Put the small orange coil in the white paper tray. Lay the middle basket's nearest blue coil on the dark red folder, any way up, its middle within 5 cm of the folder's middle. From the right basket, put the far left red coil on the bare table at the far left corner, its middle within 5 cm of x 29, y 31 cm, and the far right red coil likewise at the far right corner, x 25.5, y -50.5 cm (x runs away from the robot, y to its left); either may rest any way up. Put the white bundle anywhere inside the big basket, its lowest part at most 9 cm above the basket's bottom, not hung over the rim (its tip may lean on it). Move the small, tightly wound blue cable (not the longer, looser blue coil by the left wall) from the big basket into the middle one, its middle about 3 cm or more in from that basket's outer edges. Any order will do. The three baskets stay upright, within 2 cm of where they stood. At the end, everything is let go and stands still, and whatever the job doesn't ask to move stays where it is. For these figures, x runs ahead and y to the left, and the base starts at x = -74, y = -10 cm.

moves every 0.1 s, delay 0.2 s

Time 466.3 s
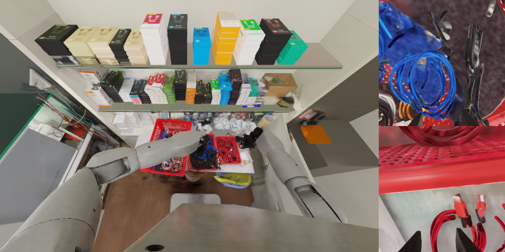C559 R602722338479598496506505600027e611636236 L515703316499600494449494414031e420623272 E500560

R500468498 L502514497
R495469499 L501512498
R492467499 L501512497
R490466499 L501511497
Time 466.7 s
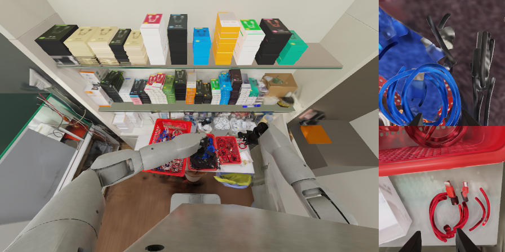C559 R602710338480598496507506600027e616635234 L516708315500600493448494415031e422625271 E500560

R488466501e515490501 L501507497500500500470
R486467501e517488503 L500503498500500500470
R488466500 L501500500500500500484
R495478501 L501492501501500500490
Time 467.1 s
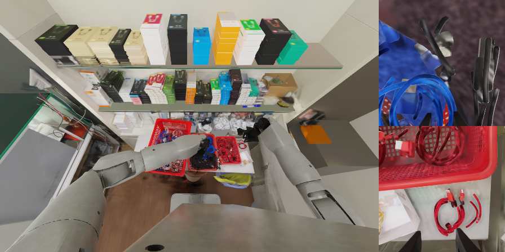C559 R595698337480598495507507600027e619633234 L515711313499600492448493415011e423626270 E500560

R500489503 L502484501501500500491
R504498500e511491503 L500476501501500500491
R504499499e513489503 L501472502
R507499499 L499476503
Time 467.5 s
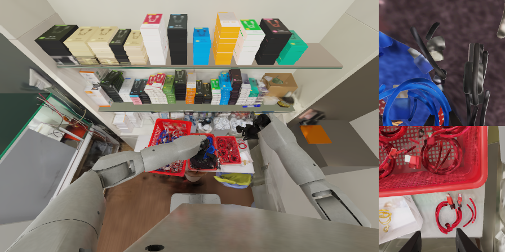C559 R592692339479598496507506600027e621632234 L517708312500600493447494415011e422626271 E500560

R505498501 L497482502
L497485500
R498499499e510491504 L498486499
Re511490504 L498488500
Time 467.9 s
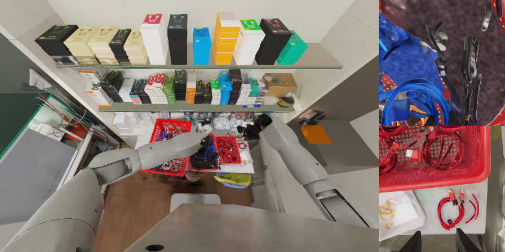C559 R594692338480598495507507600027e624630235 L517700313500600493447494415010e421623272 E500560

R504497501 L498489501e499499499
R503495504 L498490500e499499498
R498499500 L499491500
R497501498 L499492498
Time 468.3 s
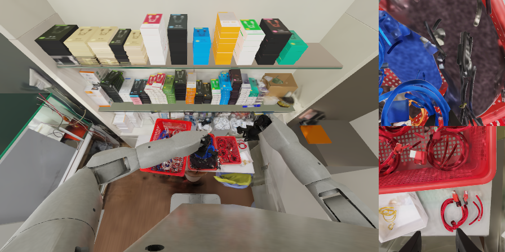C559 R594692338480598495508507599027e626628235 L517696315500600495448496415010e420623273 E500560

R499500498e509491503 L498494498
Re509491503 L498496498
R504497501 L498498498
R502496503 L498499498
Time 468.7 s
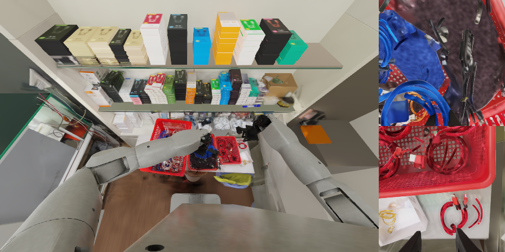C559 R593694336480598493507508599027e627627235 L517694314500600494447495415010e419622273 E500560

R497499500 L498499498
R497501498 L498499498
R499500498 L499499499
hold
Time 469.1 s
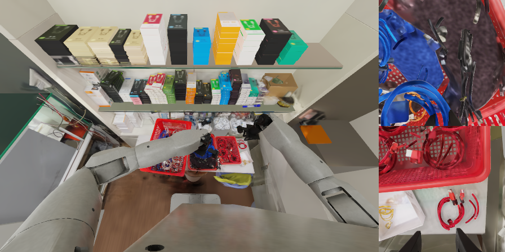C559 R594692338480598495507507600027e628627236 L517694314500600494448495415010e419622273 E500560

hold
hold
hold
hold
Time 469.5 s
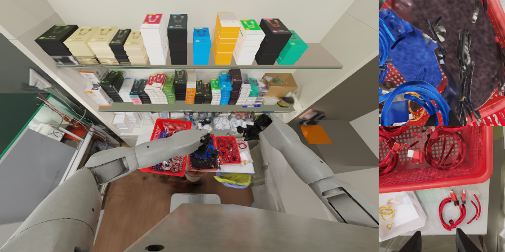C559 R594693338480598495507507599027e628626236 L517694314500600494448494415010e417621273 E500560

L488490500500505500492
L476482501500509499492
L456475505501513498492
L443473509502515498492
L433479509502515499492
Re506493503 L430487507501515499492e447465482
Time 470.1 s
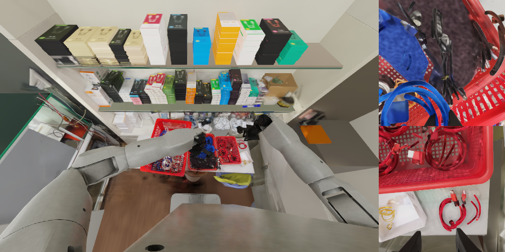C559 R594693338480598495507507599027e629626236 L504687313501600492433495426010e407616271 E500560

R487499499501493501490e505493504 L428494506501515499492e449466478
R477498498503487501490 L427496506501515499492e452466474
R461496499507480503494 L426496505501515499492e455465472
R449498497508476504500 L427497504501514498492e458465471
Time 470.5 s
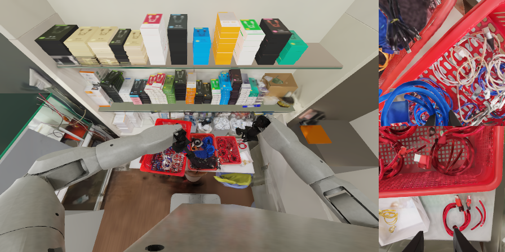C559 R590694336480598494499506600017e629626236 L479684316502600493419497441010e388604265 E500560

R442500493507473504500 L428497504501514498492
R439500494507473505500 L428496505501514499492
R440497496508473506500 L429496505502513500492
R442497497508473505500 L431497506502513499492
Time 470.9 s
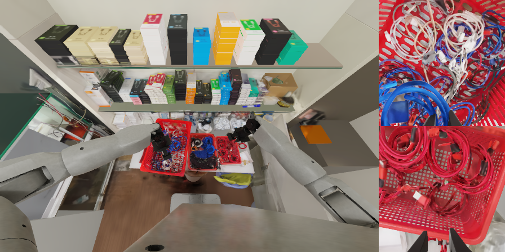C559 R571695333478597496463495593017e627627238 L454684317504600493408502461010e374592255 E500560

R443497497508473505500 L431498503500513499492
R441497497508473505500 L431497503500513500492
R440496496508473505500 L432496504501513500492
R440496496508473505500 L433496504501513499492
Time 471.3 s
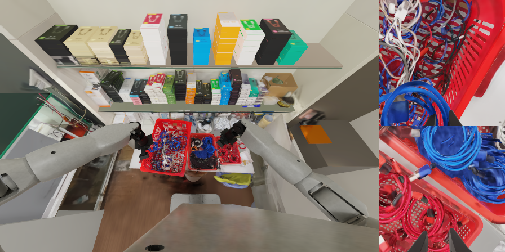C559 R550695332473596497432483571017e621629242 L428684320506600494402504481010e365582247 E500560

R440496496507474505500 L442510502500511499492
R440496496507474505500 L451523501500509500492
R441498496508473505500 L476536500500505500492
R441499495507473505500 L499546495
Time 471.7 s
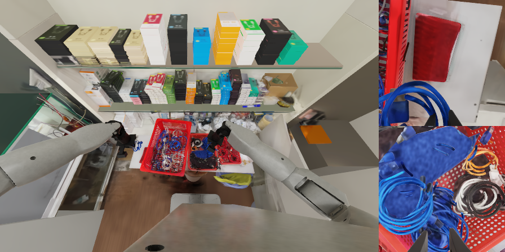C559 R527696330469595497412473538017e612632249 L403686324506600496400506497010e362578242 E500560

R451510496505481504500 L514549496
R459520498503488503500e477499518 L514547499
R475523497501494501500e486497514 L512541500
R487520498 L510537500
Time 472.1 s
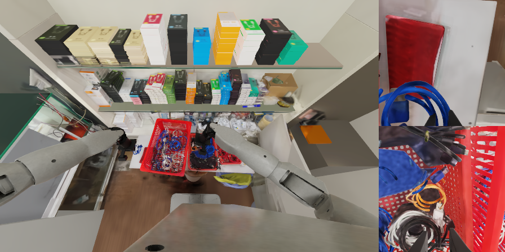C559 R507700329465593496407465510017e604633255 L404705322506600495400506499010e366585245 E500560

R497506505 L512533500
R498501501 L511530500e514513516
R498498500e504493508 L510523500e511507515
R497497499e506491510 L505515503
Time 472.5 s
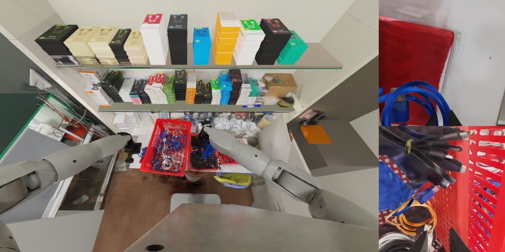C559 R505707328466594495406466508017e600633258 L407720321506600494400506499010e371592249 E500560

R499496502 L503501512502499499523
R503497504 L501498509502499500523
L501499501500500500518
R499500497 L501499501
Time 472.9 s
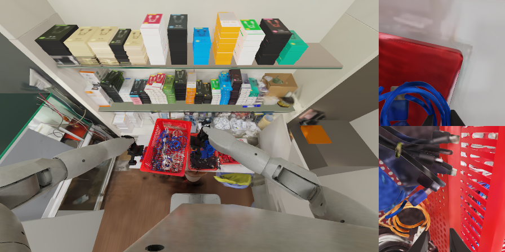C559 R504705329465593495407465508017e601632259 L408724321506600494400506499029e373595252 E500560

R498499498 L502499501
R499498500 L502499501
R500498501 L502499500
hold
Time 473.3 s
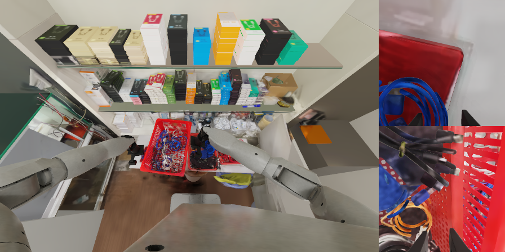C559 R504706328465594494406465507017e601631260 L408724321506600494400506499031e373595252 E500560

hold
L499498501
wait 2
R503504504499503500500 L498485499
R506509509498507500500 L497472499
R503512506498505500500 L494462500
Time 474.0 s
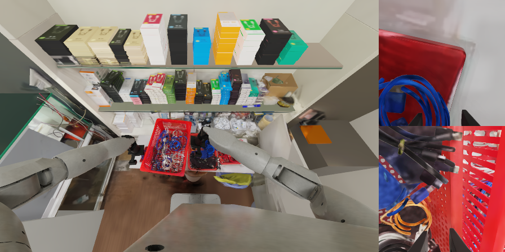C559 R504706329465593494407465508017e601631260 L409724321506600494400506499031e372593251 E500560

R498510502 L487458503
R493507499 L487465502
R491502497e497497505 L491466500
R493499498e500495506 L494465500e488475495
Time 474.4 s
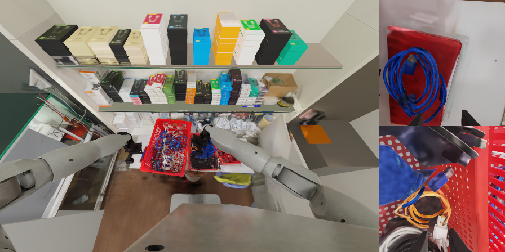C559 R507711332465594496407466514017e601631260 L406709321507600494400507499031e368586248 E500560

R498498500 L498466500e489475496
R500495505 L496474506
R499495504 L496477506
R498498501 L497481501
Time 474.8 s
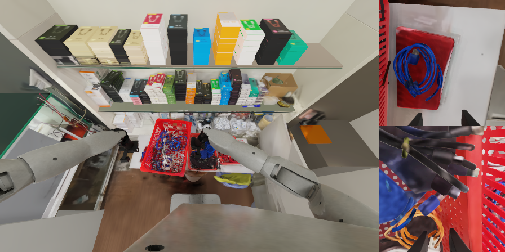C559 R505712330465593494407466513017e600631261 L407699321507600494400507499031e364579246 E500560

L498482499
L498485499
L498487500
Re503494505 L498488501
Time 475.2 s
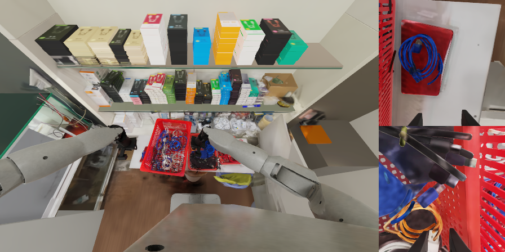C559 R505712330465593494407466513017e600631261 L406693321507600494400507499031e362576245 E500560

Re503494505 L498489501
R501497502 L498490500
R502497503 L498489500
L499490501
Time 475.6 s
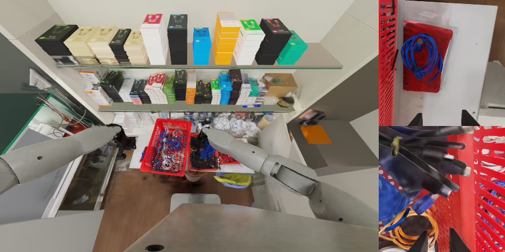C559 R504711330464593494407465513017e600630262 L406690321507600494400507499031e361575244 E500560

L498493501
L498497501
L499498500
L499498499
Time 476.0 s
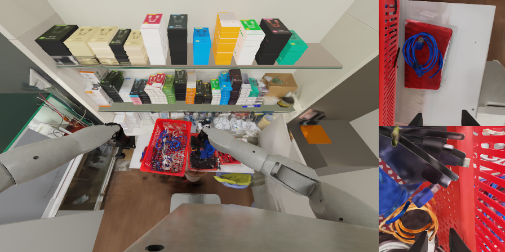C559 R504711330464593494407465513017e600630263 L406688321507600494400507499031e361574243 E500560

L499498499
L499498500
L499498500
L499498500
L499498500
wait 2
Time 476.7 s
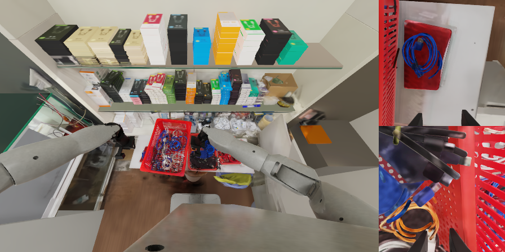C559 R504711330464593494407465513017e600630263 L405688321507600494400507499031e361574243 E500560

hold
R498506499
R496512498500501499500
R497510499
R494506499
R492505499
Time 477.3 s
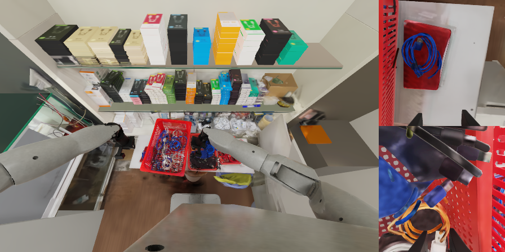C559 R507715331466594495407467515017e600630263 L405688321507600494400507499031e361574243 E500560

R494507498
R496505499
R497504500
R498506500
